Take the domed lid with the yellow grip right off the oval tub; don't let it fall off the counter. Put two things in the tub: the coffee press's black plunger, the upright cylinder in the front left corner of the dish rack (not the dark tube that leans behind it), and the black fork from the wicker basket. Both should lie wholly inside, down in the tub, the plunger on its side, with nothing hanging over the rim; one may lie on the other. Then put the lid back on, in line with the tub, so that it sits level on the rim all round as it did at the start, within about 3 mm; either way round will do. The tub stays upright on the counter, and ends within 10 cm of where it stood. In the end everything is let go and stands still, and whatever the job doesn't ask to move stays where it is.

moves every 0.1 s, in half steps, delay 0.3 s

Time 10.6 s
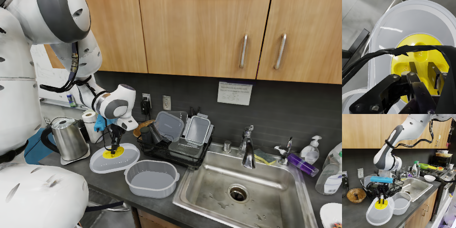C528 R415639416464593492478500598024e432492341

R469570532501494504490
R486574525
R495564522
R497550522
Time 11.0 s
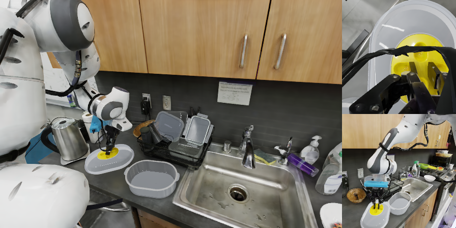C528 R406644419464592488471501596024e430497347

R497538522505496504490
R495528522507496504490
R496522520507496504490
R496516520507496504490
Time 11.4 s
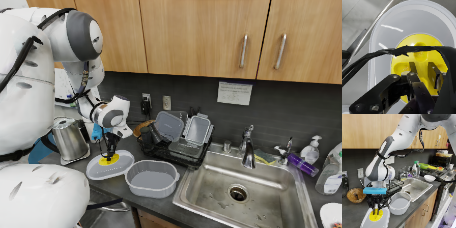C528 R406655420464592486472503596024e430503354

R496516518506496506490
R496516518506496506490
R496516518506498506490
R496514518506498506490
